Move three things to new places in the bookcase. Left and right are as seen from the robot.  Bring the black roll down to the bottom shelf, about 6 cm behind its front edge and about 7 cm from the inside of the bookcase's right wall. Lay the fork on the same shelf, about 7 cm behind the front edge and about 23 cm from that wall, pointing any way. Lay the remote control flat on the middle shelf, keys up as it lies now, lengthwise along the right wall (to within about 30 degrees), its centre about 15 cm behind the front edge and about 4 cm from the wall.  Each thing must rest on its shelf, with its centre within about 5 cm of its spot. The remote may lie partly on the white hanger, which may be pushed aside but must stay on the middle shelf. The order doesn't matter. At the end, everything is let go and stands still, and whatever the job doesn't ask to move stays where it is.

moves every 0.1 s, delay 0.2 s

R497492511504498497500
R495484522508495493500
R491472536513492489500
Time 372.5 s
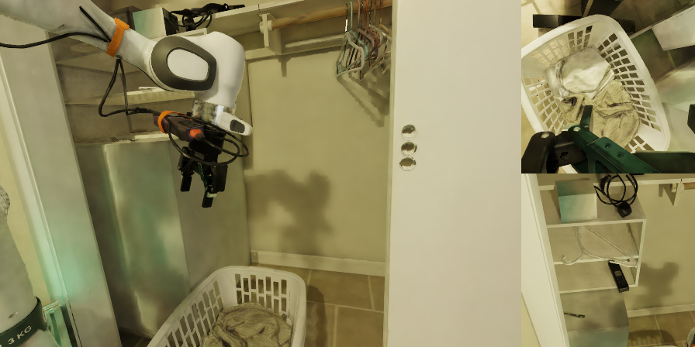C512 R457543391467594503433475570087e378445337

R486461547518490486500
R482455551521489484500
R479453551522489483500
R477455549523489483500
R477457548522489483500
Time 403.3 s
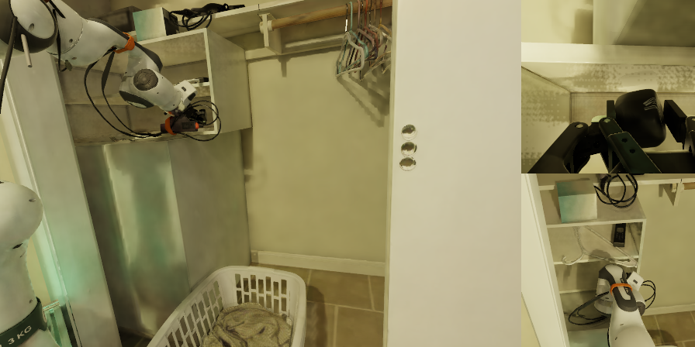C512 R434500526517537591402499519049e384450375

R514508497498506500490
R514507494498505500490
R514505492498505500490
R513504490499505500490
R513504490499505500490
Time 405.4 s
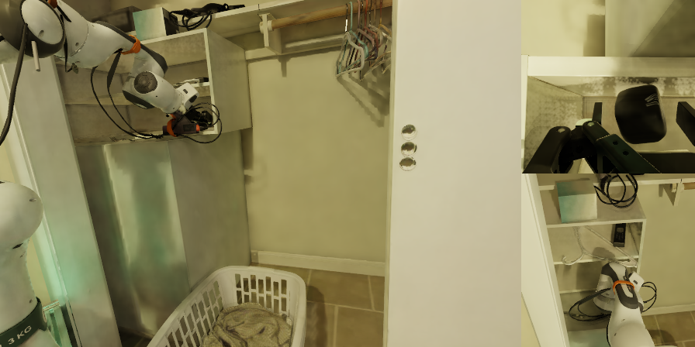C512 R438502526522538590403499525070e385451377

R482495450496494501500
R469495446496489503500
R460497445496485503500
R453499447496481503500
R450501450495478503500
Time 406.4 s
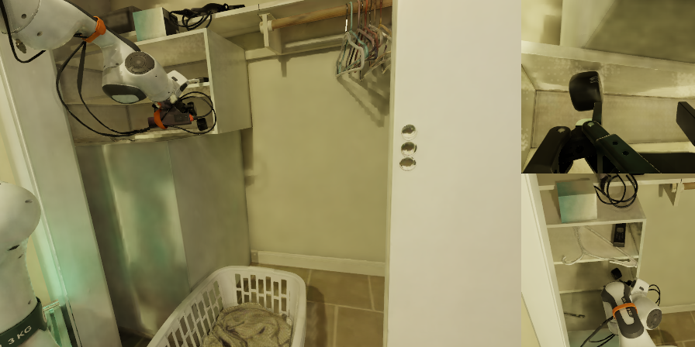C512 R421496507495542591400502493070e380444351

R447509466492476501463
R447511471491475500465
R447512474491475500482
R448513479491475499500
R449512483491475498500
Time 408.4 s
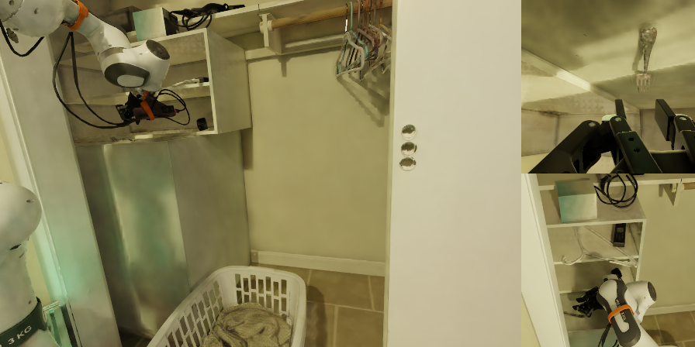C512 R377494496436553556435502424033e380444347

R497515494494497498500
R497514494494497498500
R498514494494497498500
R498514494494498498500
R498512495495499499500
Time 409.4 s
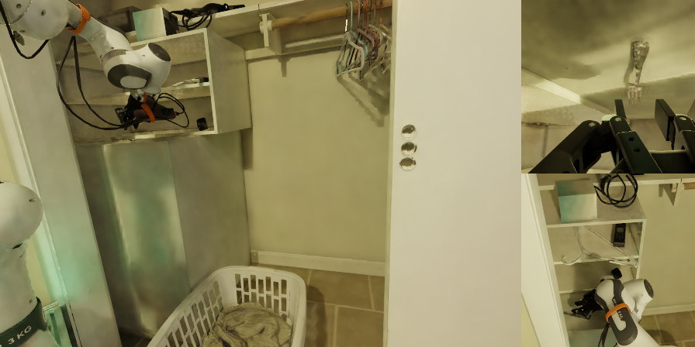C512 R375498495435557550439499421033e381444349

hold
hold
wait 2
R491508504500497500500
R482515509500494500500
R478521513500493499500
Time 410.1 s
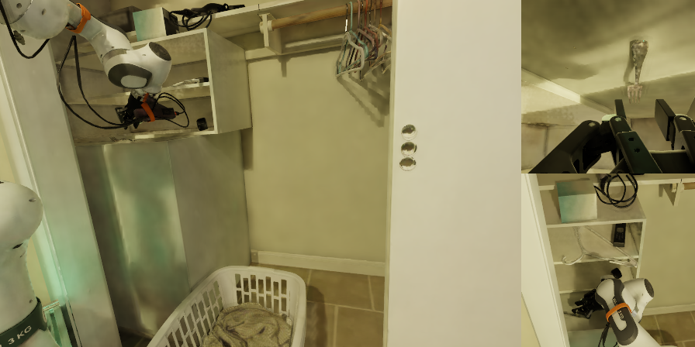C512 R375498495434557550439498421033e381444350

R478525516501492499500
R483526515502494499500
R488526513503496499500
R493517510504498500500
R496507508505499500500
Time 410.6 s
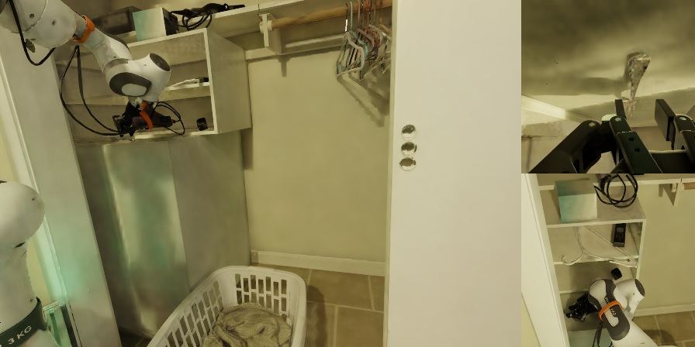C512 R368506498431558543444496417033e381445355

R497500506505500501500
R498499505505500501500
R498499505505500501467
R498499505505500501467
R498500504504500501470
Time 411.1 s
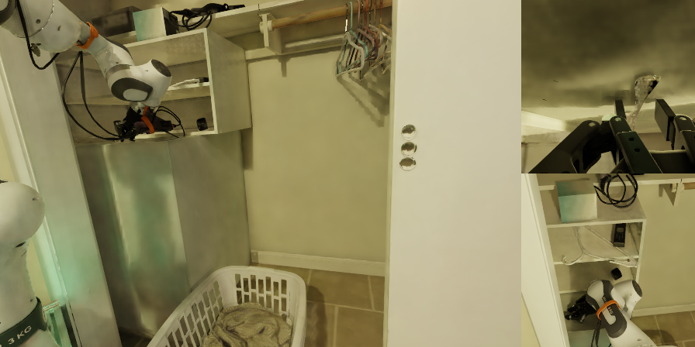C512 R367509499431559542446496416032e382445358

R499501502502500501487
R500502500501500500495
R501502498500500500495
R501502498500500500495
R501502498
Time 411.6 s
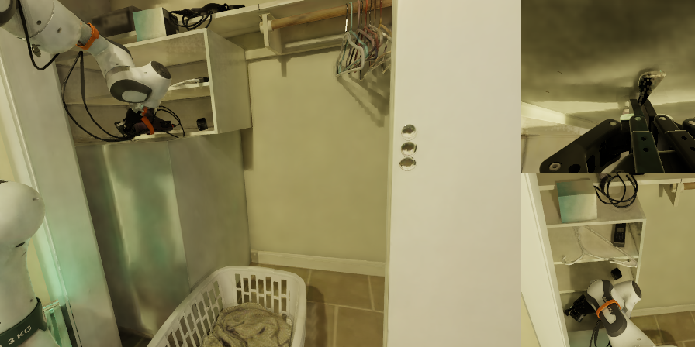C512 R367508501430557544446499416005e382445358

R501502497
R501502497
R501502497
R505495494
R509488492
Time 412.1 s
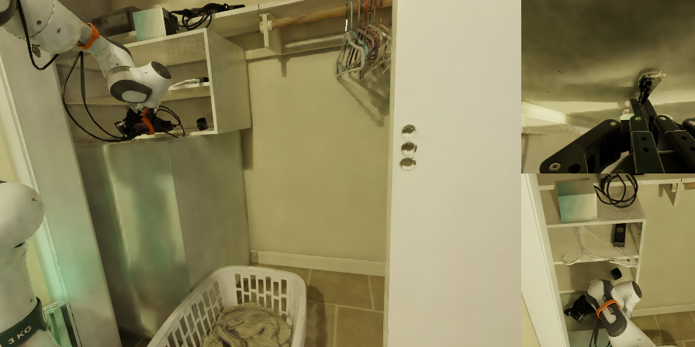C512 R367508501430556544446499416005e382445358

R514480488
R515472485
R511473486
R507476489
R503482491
R501487493
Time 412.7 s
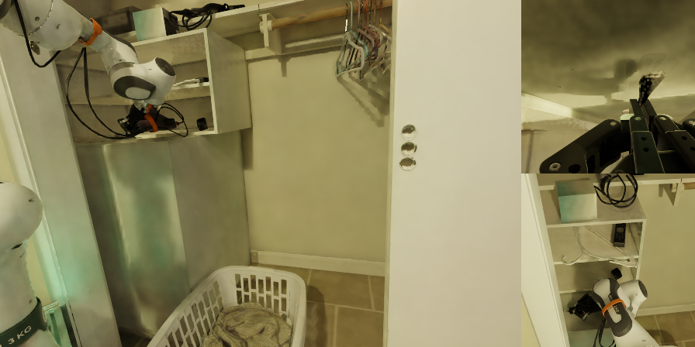C512 R371505499430555545445499417005e382445356

R501489494
R501490494
R501490495
R500491497
R499494498
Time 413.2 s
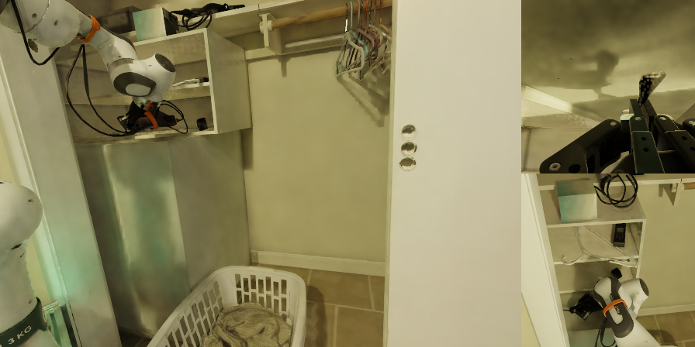C512 R372503498430556545446500416005e382445355

R498498500
R498501501
R499502501
R500502501
R500502501
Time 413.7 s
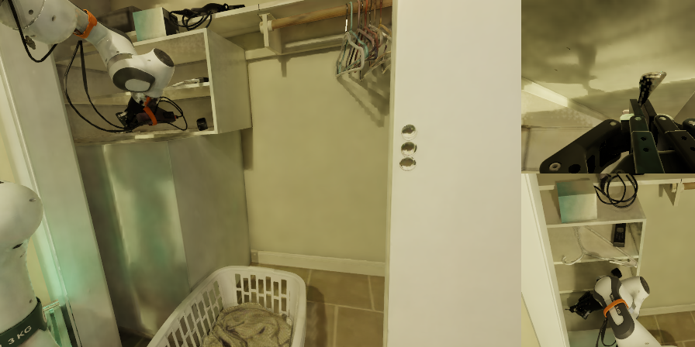C512 R372501497430557544446499416005e381445354

R500502501
R500502501
R500502501
R500502501
R500502501
R509501504500508500495
R518499506501515501495
R525497507501521501495
R526494504502524502495
R525491501503525503495
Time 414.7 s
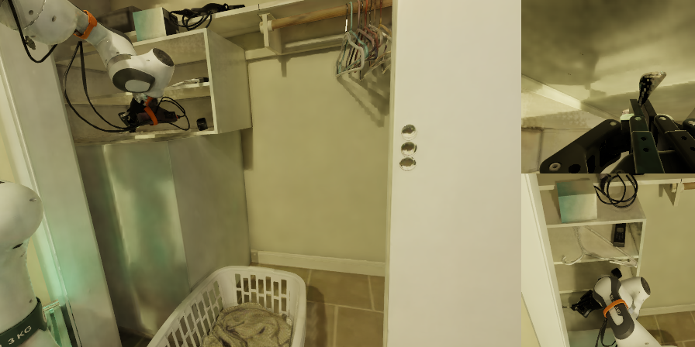C512 R375501499435557549439499421005e381445353

R523489499504526504495
R523490502504526504495
R523492506504526504495
R523495514504525503495
R523497522504524503495
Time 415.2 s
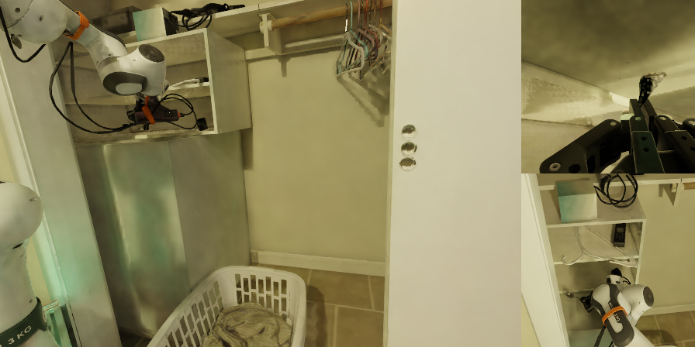C512 R387499504454556569417500444005e380444349

R521500529503522503495
R521504536503520503495
R520507544502518503495
R519507550502517503495
R519506554502516503495
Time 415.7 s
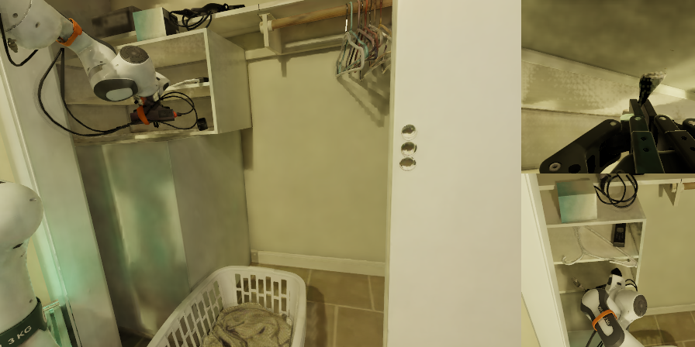C512 R395498511475553581405501470005e379445352

R518506552502514502495
R515504543502510501495
R512505537502508501495
R510505531501507500495
R508505527501507500495
